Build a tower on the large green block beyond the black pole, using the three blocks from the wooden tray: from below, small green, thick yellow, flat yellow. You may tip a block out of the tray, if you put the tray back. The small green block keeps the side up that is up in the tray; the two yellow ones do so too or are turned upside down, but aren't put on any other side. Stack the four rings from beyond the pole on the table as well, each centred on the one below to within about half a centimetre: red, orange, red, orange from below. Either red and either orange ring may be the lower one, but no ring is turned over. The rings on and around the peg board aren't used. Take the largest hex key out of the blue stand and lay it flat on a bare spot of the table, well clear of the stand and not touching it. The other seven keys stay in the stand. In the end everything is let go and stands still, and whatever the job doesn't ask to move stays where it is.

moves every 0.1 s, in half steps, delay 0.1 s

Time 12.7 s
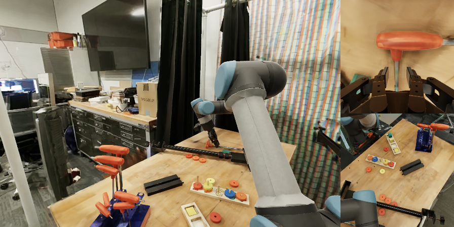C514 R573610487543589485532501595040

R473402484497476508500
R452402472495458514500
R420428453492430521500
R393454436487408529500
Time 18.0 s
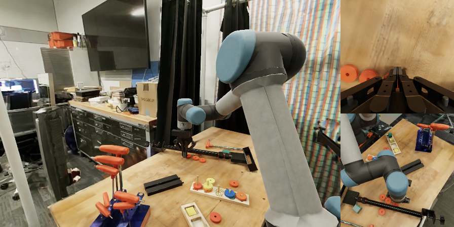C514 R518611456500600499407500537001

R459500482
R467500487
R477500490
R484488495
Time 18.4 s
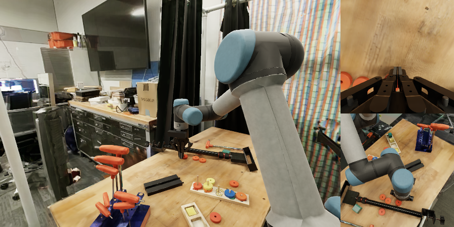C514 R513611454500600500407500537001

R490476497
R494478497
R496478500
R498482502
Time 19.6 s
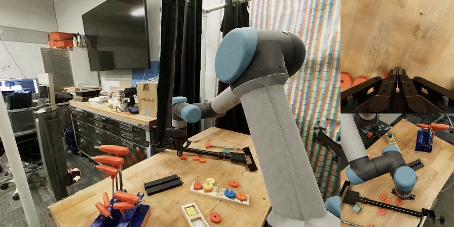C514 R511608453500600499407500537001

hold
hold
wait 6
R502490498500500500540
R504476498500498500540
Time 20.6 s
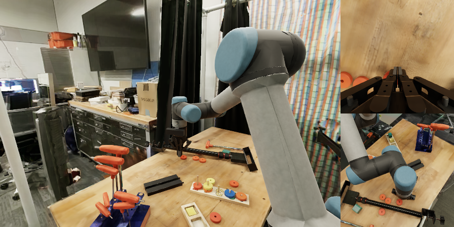C514 R511608453500600500407500537001

R529474493500484500540
R555474489500468500540
R604480481502440500538
R645488473500416500525
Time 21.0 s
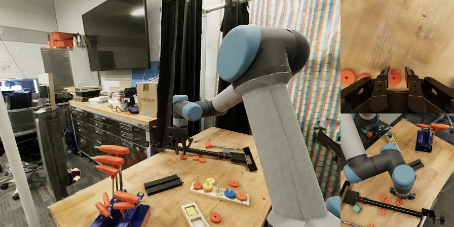C514 R514606453500600499405500532034

R661492470500408500512
R664496469500406500510
R635498472500424500500
R606498478502440500500
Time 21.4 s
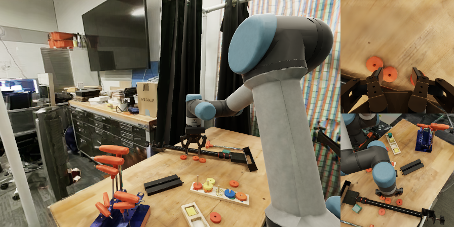C514 R531605449500600499400500497052

R570498484502462500500
R543498492502478500500
R524498496500488500500
R514500497
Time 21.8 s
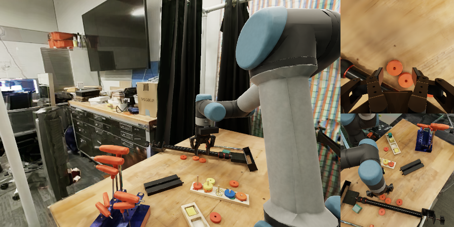C514 R541605447500600500403500477052

R508500499
R506500499
R504500498
hold
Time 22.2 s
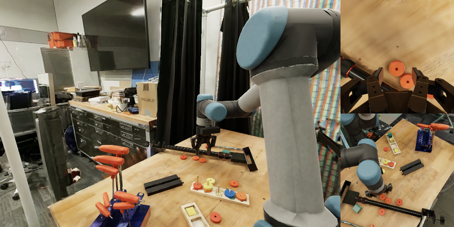C514 R542605447500600500403500475052

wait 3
R500516502
R502534502
R502546502
R502554502
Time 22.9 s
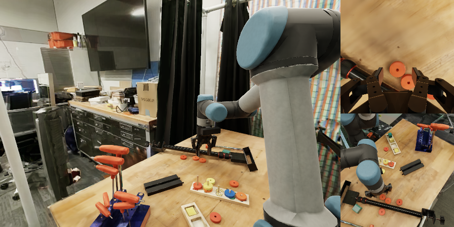C514 R542606447500600500403500475052

R502550502
R502542500
R500530500
R500520500
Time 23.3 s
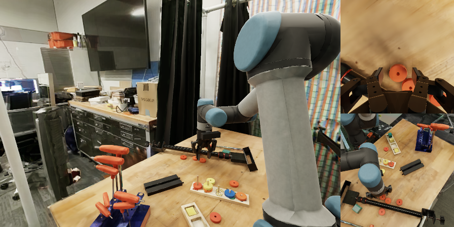C514 R542611447500600500403500475052

R500514500
R500510500
R500508500
R500506500
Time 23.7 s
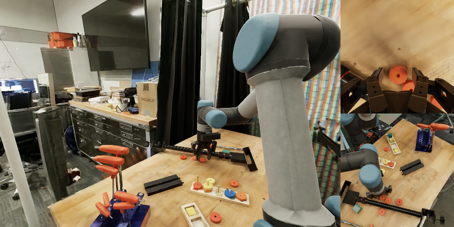C514 R542612447500600500403500475052

R500504500
hold
hold
hold
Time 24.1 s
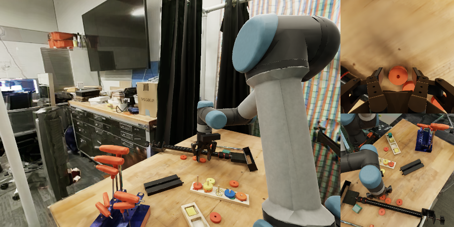C514 R542613447500600500403500475052

hold
R500500500500500500460
R500500500500500500460
R500500500500500500460
hold
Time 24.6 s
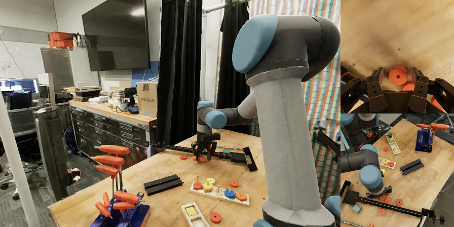C514 R542613447500600500403500475045

R500492500500500500461
R500482500500500500467
R488446505500508500467
R475408512502516500467
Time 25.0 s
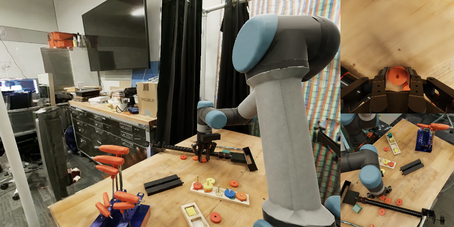C514 R543613447500600499403500475033

R431396530502542500490
R389394546502568500490
R364426556502582500490
R350456559502590500490
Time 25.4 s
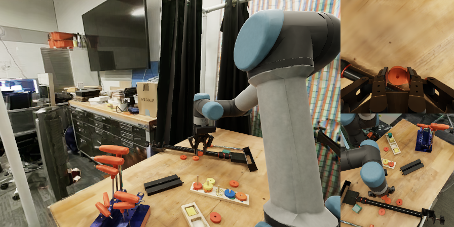C514 R536603450500600499401500490033

R371488551500578500490
R394510539500562500490
R429514526500542500490
R456512516500524500490
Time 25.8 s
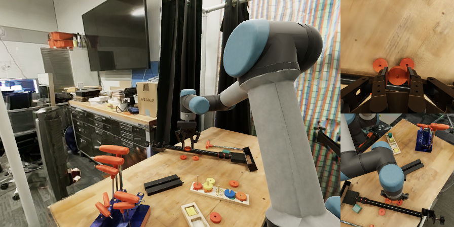C514 R521600456500600500403500523033

R475508508500512500490
R486502505
R490500503
R492498501
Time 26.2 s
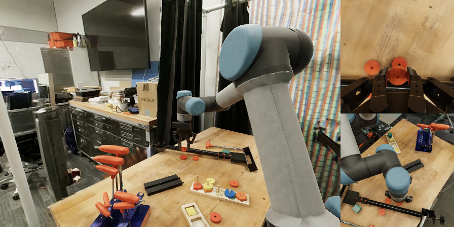C514 R518601457500600499405500530033

R494498501
hold
hold
hold
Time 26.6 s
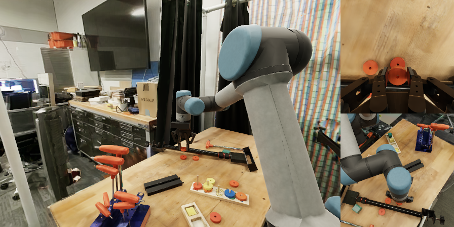C514 R517601458500600500405500530033

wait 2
R501516494
R499530490
R499542490
R499552490
R501550494
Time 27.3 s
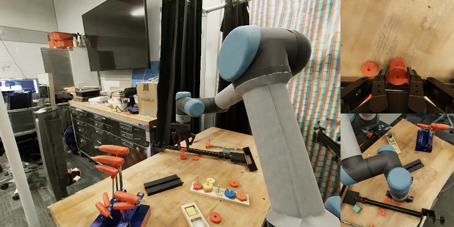C514 R517603457500600500405500530033

R501546494
R500538496
R500530496
R500520496
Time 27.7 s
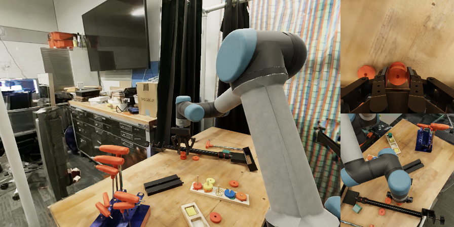C514 R516608457500600500405500530033

R500514496
R500510496
R500506498
R500506498
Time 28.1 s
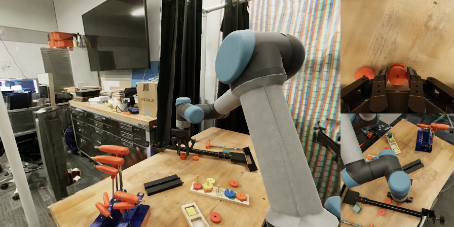C514 R516610457500600500405500530033

R502504498
hold
hold
hold
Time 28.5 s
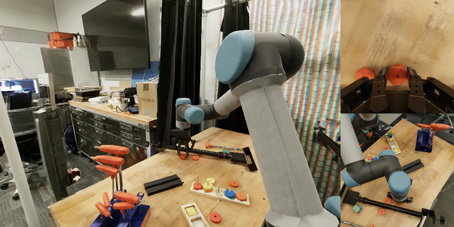C514 R516611457500600500405500530033

hold
R500498500500500500519
R500500500500500500519
R500490500500500500519
R500480500500500500519
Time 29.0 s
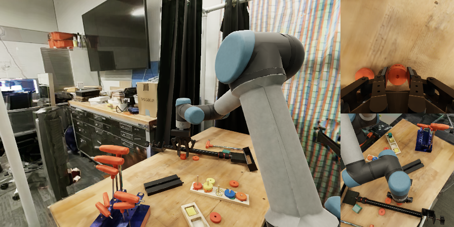C514 R516611457500600500405500530035

R512442505500500500515
R521404512
R559384533
R595374555
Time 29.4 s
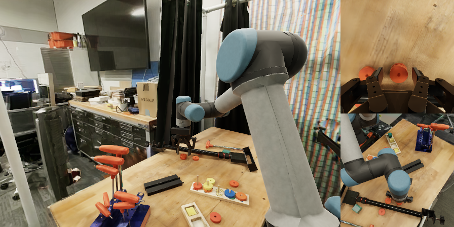C514 R517607456500600499405501530052

R624414572
R645456581
R636504577
R620540569
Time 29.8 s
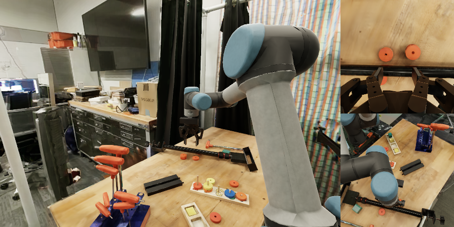C514 R530597463500600499405501530052

R588550550
R561550536
R536536521
R521522512
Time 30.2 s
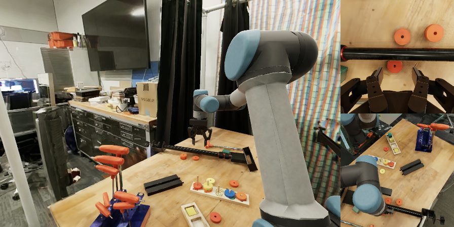C514 R541602470500600500405500530052

R511512507
R508504505
R506500503
R504498502
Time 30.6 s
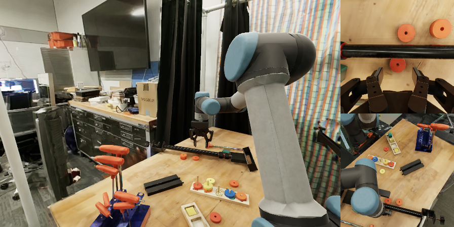C514 R543605471500600500405500530052

hold
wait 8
R498514502
R498532502
R498544500
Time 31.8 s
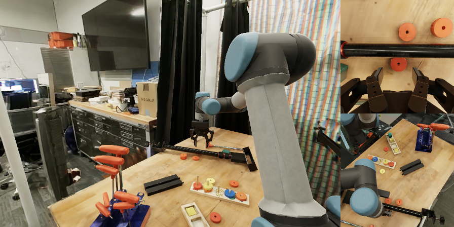C514 R544605471500600500405500530052

R498556498
R498552498
R498546496
R498534496
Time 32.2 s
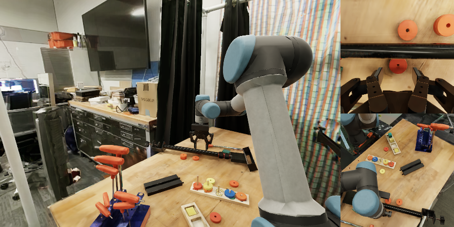C514 R544609472500600500405500530052

R498524496
R498516496
R498512496
R498510496
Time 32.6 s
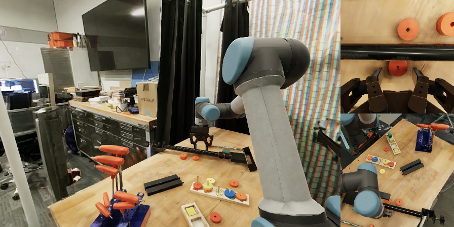C514 R543612472500600500405500530052

R498506496
R500502496
hold
hold
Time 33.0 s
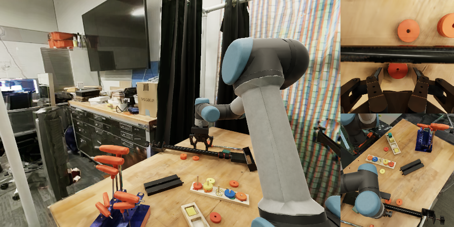C514 R543613471500600500405500530052

hold
R500496502
R500496502
R500496502
R500496502
R500496502
R500496502
R500496502502500500460
R500498502502500500460
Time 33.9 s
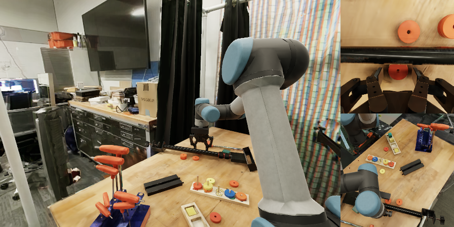C514 R543613471500600499405500530052

R500498502502500500460
hold
R502498500500500500461
R506498501500500500467
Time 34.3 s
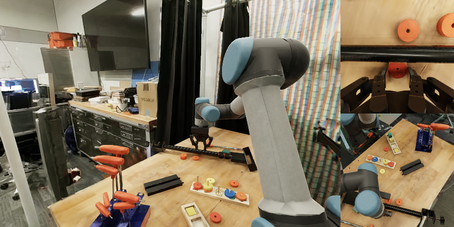C514 R543613471500600500405500530033

R512494505498500500467
R517492508498500500467
R517452508
R515412507
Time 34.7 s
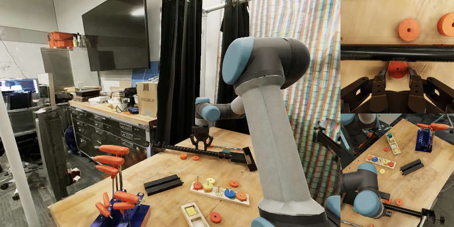C514 R544612472500600500405500530033

R488394495
R461388482
R413412462
R372438446
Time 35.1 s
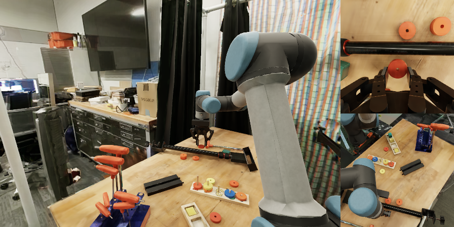C514 R543601471500600500405500530033

R357470441
R353494438
R378512449
R405522459
